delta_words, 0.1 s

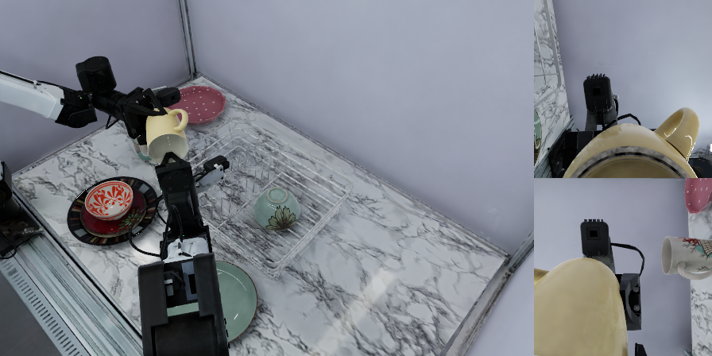R -202 619 632, -31 0 95, 0 100 0, 6. L -220 583 692, 84 -1 -54, -2 -100 -1, 69. Camera 865, 0 73 68, 100 0 0

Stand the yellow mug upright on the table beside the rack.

R up 3 tipaway 1 close 6 L right 0 open 24
